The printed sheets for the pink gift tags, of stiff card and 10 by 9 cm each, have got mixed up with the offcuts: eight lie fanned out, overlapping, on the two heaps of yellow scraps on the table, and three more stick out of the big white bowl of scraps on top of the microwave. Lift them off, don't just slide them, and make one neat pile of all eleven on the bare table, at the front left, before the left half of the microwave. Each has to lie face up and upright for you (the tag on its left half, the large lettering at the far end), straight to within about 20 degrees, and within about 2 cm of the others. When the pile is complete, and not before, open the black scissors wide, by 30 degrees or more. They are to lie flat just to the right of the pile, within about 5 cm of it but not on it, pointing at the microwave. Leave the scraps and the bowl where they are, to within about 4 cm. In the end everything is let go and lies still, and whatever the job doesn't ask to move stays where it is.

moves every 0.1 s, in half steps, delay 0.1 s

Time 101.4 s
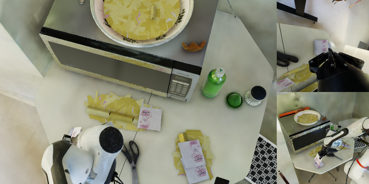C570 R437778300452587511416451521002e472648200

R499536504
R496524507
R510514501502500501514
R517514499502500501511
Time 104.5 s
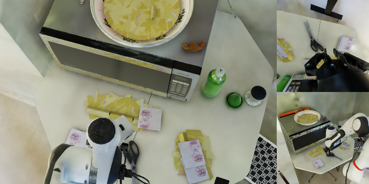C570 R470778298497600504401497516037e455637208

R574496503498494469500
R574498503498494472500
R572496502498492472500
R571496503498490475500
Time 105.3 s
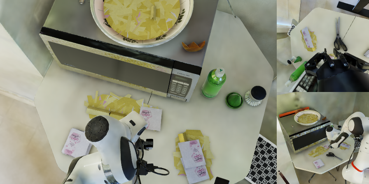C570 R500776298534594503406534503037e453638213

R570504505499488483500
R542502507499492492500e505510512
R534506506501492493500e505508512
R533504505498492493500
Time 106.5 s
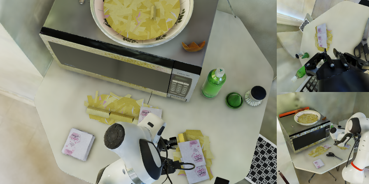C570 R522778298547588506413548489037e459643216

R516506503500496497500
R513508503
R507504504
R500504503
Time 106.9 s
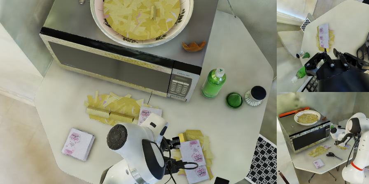C570 R525779298549587507414549487037e460644216

R499504502
R499504502
R499504502
hold
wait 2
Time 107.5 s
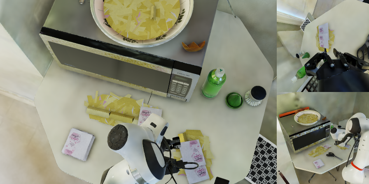C570 R525779298549587507414549487037e461645216

hold
R510518501498494499500
R520534501497490497500
R527548502496488499500
R527544505496490499500
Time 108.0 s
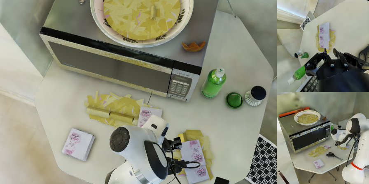C570 R527784298549587508415550482037e463648218

R529546506497494497500
R533554507
R533556507
R529546509
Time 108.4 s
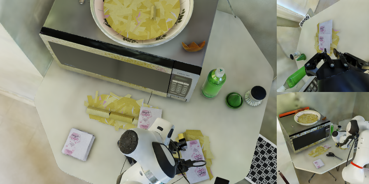C570 R533794299550587508416550478037e469656221

R522524508
R518512507
R509504502500500500464
R498500499502500501464
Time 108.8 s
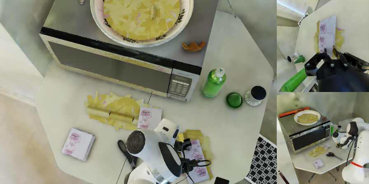C570 R538800300550586508416550478036e473662223

R496494499502500501466
R500486500500500500476
R507472501499500502482
R511462502499500502484
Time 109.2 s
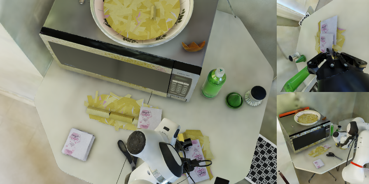C570 R538798301550586509417551479016e472661222

R525454505499500502486
R529458506499500502490
R522452505499500504495
R513438503
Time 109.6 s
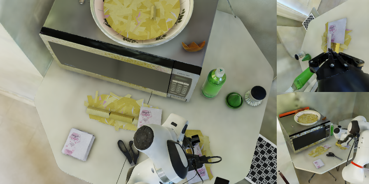C570 R544788302550586509416551479002e471657220

R488416495
R458414488
R459452486
R487482491
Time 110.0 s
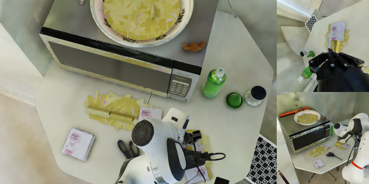C570 R541773302550586509416550479002e467649215

R503510497
R503506500
R500496500
R498496499
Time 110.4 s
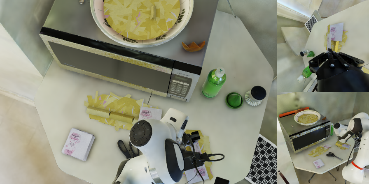C570 R541773301549587509416550479002e465648215

hold
hold
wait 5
R484498500502516507498
R467498498505530515498
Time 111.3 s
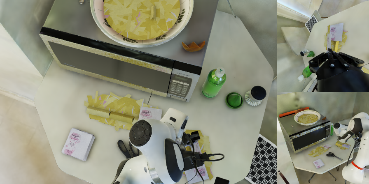C570 R540773301548587508415549481002e465647214

R455494501504536517498
R457494500505536515498
R462496499504538514498
R462498499504538514498
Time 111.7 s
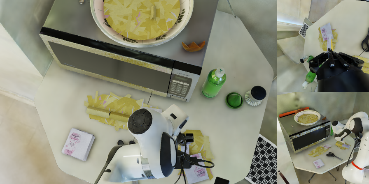C570 R532772301539592500408539505002e463646215

R460496500502538510498
R459496502503538508498
R459496502502540507498
R460496500502540507498
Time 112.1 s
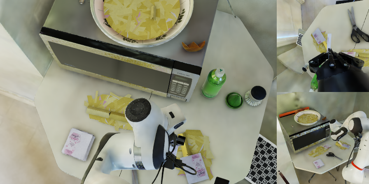C570 R523772301531595492411532532002e461644216

R462494499500540506498
R460496500502540504498
R462496502502540501498
R461496503502540501498
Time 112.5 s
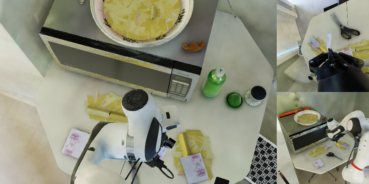C570 R515771300523596485423528558002e458643218

R460496500500540500498
R460494500501540498498
R460496500501540496498
R460498500501540496498
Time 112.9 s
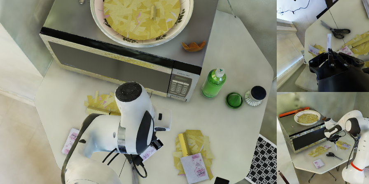C570 R506770300518596480443527578002e455643219

R462498499501540496498
R462498502503540497498
R462498499504540495498
R460498500502540494498e474490509
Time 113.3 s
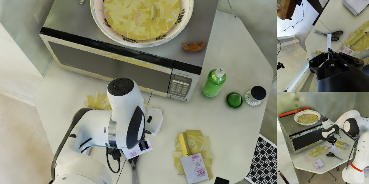C570 R497769300514596476469527591002e452641221

R459498499502540494498e472490508
R459496502502540494498
R462496499504540495498
R464500498505540494498
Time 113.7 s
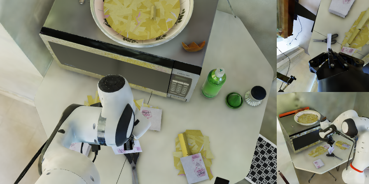C570 R488769300510596475498526597002e448640222

R460500500505538494498
R459500502505538494498
R460500500505540497498
R462500502507540498498
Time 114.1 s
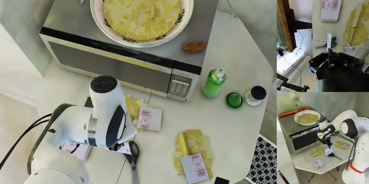C570 R479769300505597475527522594002e444638221

R462500502507540498498
R462500502507540498498
R459500502507540498498
R461502503507540501498
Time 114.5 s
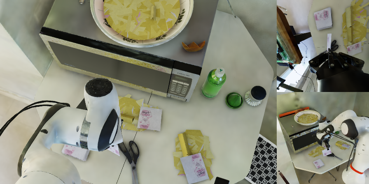C570 R471769300499598479554518582002e441636220

R459502502506538502498
R462502502507540504498
R462502502507540504498
R460502500506540505498
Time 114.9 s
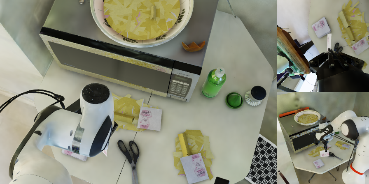C570 R462769300491598484575517564002e439634218

R461502503506538508498
R462504504505538510498
R462504502504538511498
R462504502504538511498
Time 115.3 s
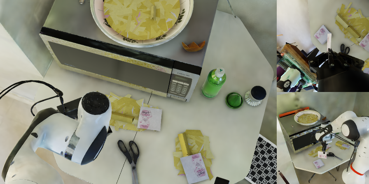C570 R454770300482598491589521541002e436632216

R463504503504538514498
R465508501503538515498
R466510503501538517498
R465510504501536517498
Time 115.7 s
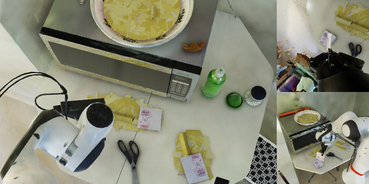C570 R446771300470595499594530515002e436631215

R465514504500536518498
R469518505499536520498
R478526505497534521498
R483532504497532521498
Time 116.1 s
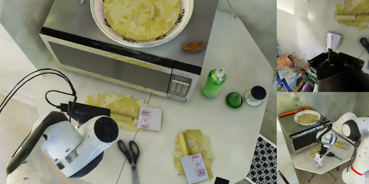C570 R439774300457590507590544490002e437632215

R495540503498518511498
R500548506
R502538507e512518529
R503528505e505514522
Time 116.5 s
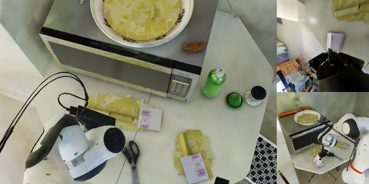C570 R437782300451587511584550480002e443636219

R511514502500500500514
R518512500500500500511
R528524498500502500520
R527532497500500500510
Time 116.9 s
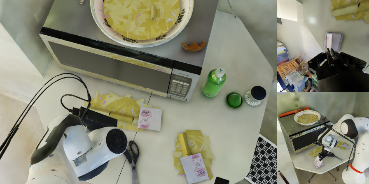C570 R439785299451587511584550480013e444638221

R517542499501500498517
R510544503501500498508
R505544504498500499513
R500542506498500499505
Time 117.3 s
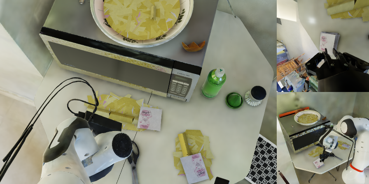C570 R441792299451586511584550480032e449642224

R514522502500500497505
R527502497
R532458496
R525428495
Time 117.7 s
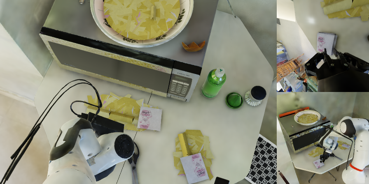C570 R444795299452587512584550480037e451644226

R513446498
R504484495
R500516497
R504510501
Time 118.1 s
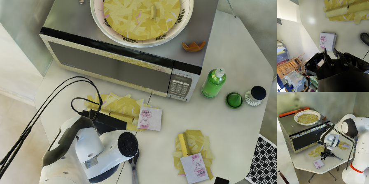C570 R446787298451587511584550480037e447639221

R505498504
hold
hold
hold
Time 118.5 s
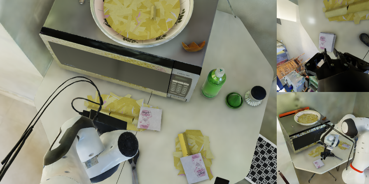C570 R446787298452587511585550480037e447639221

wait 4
R525482498506498502500
R549462495513494506500
R570456489515494507500
R569468488513494506500
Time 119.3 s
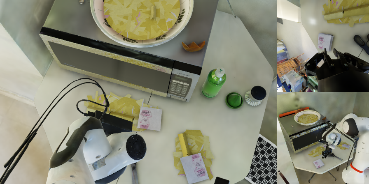C570 R453783297450585515584552485037e448639219

R560484491511494502500
R562486492510494501500
R569486490510494498500
R569488490510492495500
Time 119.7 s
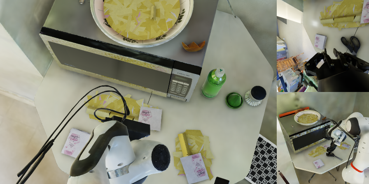C570 R467779295449584519584553492037e452638215

R567492492508492491500
R567490492508494488500
R569490490506494484500
R569494490504494480500
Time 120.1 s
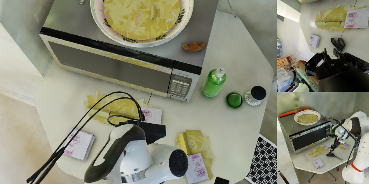C570 R482777294455586522588547499037e454639213

R569494490501494474500
R569494490498494472500
R569494488496494468500
R569496488496494465500
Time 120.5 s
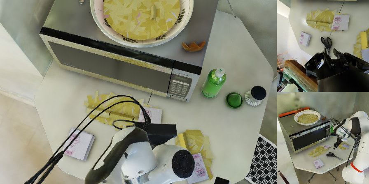C570 R497776292471593521596529504037e453638213

R567498486493494462500
R566500485491496461500
R564500489491496461500
R560500488491496461500
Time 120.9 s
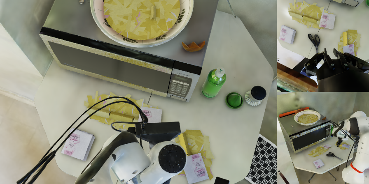C570 R511776290496599516600503507037e451638214

R536500489494498476500
R531502492494498479500
R535502493494498479500
R538502493492498475500
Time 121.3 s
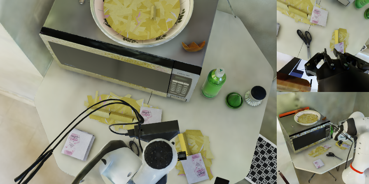C570 R520776288515598511598484510037e449638217

R518504497496500486500e486504522
R518502494498500487500
R517504496498498487500
R517508496496498486500
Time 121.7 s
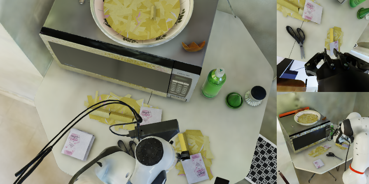C570 R525776288526596508596473512037e447639221

R517506496496500489500
R517502496496500489500
R515502497496500489500
R513506498498500490500
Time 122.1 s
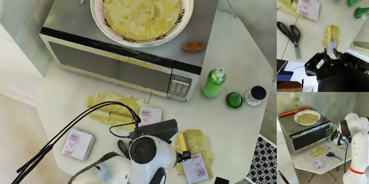C570 R528778287534594506593466514037e445640225

R508504499
R504500498e491502511
Re492500506
hold
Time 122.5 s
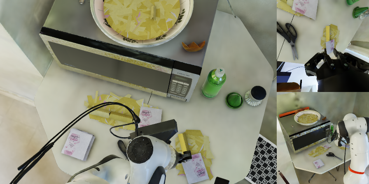C570 R530778287537593505592462514037e444641227

hold
R504500495
hold
hold
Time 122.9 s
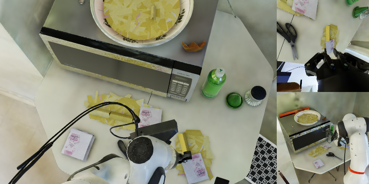C570 R530778287537593505592463514037e444641227

hold
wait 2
R505520497502492501500
R512538495503484500500
R519554493506482500500
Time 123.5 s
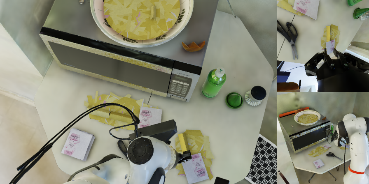C570 R530780286536593507591463517037e445642228

R520552496504482501500
R519554506503488503500
R528558511
R525560514
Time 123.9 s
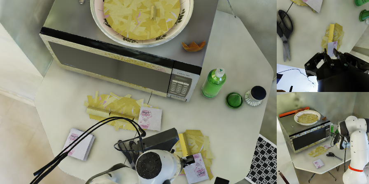C570 R534791285535593513589463525037e454649230

R521552515
R518528510
R518518507
R509508505501500498464
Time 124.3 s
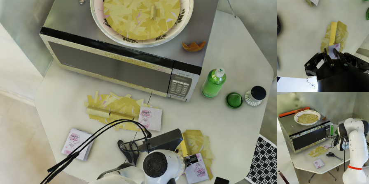C570 R538800287535593513589463526037e459656234

R505502504500500500464e496504507
R502494501500500500466
R497492500499500502475
R507476498497500500478
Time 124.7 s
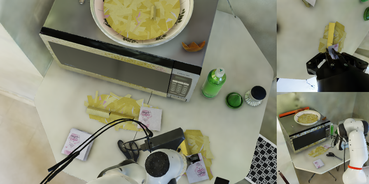C570 R540799288535593514589462525022e458656234

R514456499497500500480
R533446505499502502482
R540456508499500502488
R535456509499500502495
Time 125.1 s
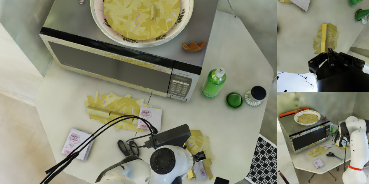C570 R545789289536592513589462525004e457652230

R522444508
R489418501
R462414489
R464452487
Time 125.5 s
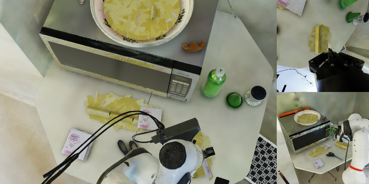C570 R547776290536593513589462525002e456647225

R487488494
R507512498
R506506502
R502496501
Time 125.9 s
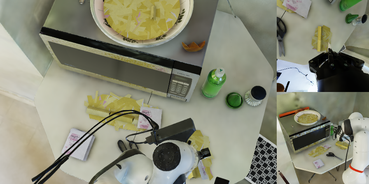C570 R544772289535593513589463525002e453643222

hold
hold
hold
hold
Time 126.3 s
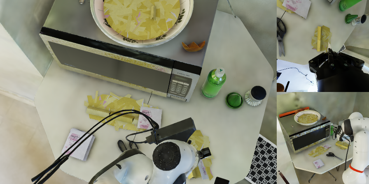C570 R544772289535593513589462525002e452642222

R476500503493484499498
R452498504484468500498
R436494503483464501498
R442488503483466501498
R445494503485464503498
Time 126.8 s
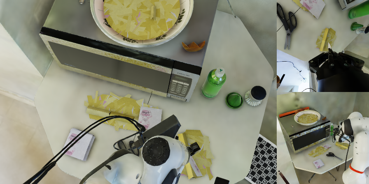C570 R535771290533594511581466547002e449640220

R441496505485464503498
R441494505486464501498
R443492502486464501498
R442496503486462504498
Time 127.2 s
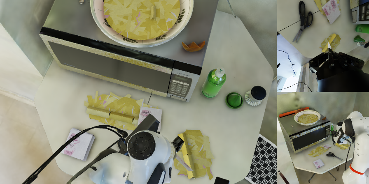C570 R523771291530595509566473571002e445637218

R444496504486462504498
R444494504488464505498
R441494505489462507498
R442494503489462509498
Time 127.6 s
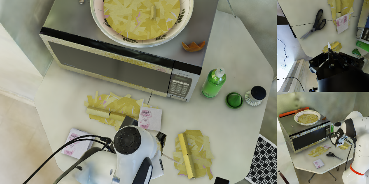C570 R511770292525597507544483588002e442634216

R443496502489464509498
R442496503491462508498
R439496506492462509498
R442496503494462510498
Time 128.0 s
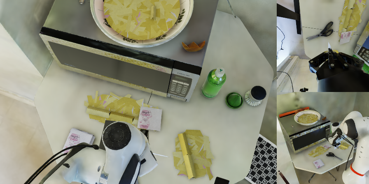C570 R499770293518598505518491598002e439632213

R444494504494462510498
R444496504495462512498
R442496503497462513498
R444496504498462514498
